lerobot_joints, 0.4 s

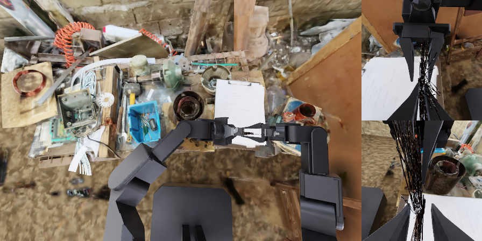R joints -47 28 20 -58 -19 89 11, 506 -155 224, 8 90 -43, 98 0 18, 29. L joints 57 -11 -56 67 44 -48 -30, 499 -117 254, 7 -88 -47, -98 1 -18, 7. Camera 374 99 885, 25 1 -97, 4 -100 0
{"right_j1.pos": -47.4, "right_j2.pos": 27.5, "right_j3.pos": 20.2, "right_j4.pos": -58.1, "right_j5.pos": -18.6, "right_j6.pos": 89.4, "right_j7.pos": 11.0, "right_grip.pos": 29, "left_j1.pos": 57.5, "left_j2.pos": -10.8, "left_j3.pos": -56.2, "left_j4.pos": 67.3, "left_j5.pos": 44.4, "left_j6.pos": -47.8, "left_j7.pos": -30.2, "left_grip.pos": 7}

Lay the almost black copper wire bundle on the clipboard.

{"right_j1.pos": -45.8, "right_j2.pos": 38.9, "right_j3.pos": 27.0, "right_j4.pos": -62.3, "right_j5.pos": -35.2, "right_j6.pos": 84.1, "right_j7.pos": 14.1, "right_grip.pos": 30, "left_j1.pos": 56.0, "left_j2.pos": -14.1, "left_j3.pos": -54.3, "left_j4.pos": 75.1, "left_j5.pos": 50.5, "left_j6.pos": -37.9, "left_j7.pos": -39.5, "left_grip.pos": 0}
